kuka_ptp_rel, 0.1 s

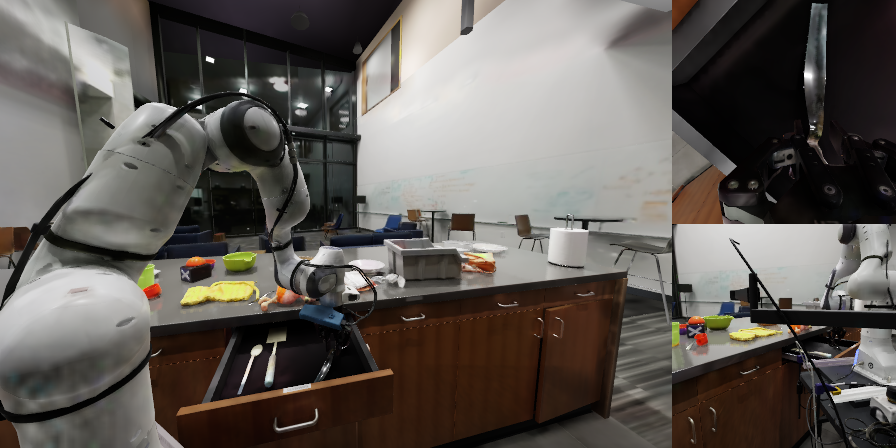R joints -10 26 -1 -136 3 162 -12, 493 -99 -77, 1 0 -100, 3 100 0, 35. Camera -78 -401 409, 89 44 -11, 45 -90 -1

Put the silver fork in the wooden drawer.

PTP_REL {A1 0.11, A2 -3.69, A3 -0.11, A4 -0.36, A5 -0.37, A6 -3.35, A7 0.34}
GRIP(33.9)
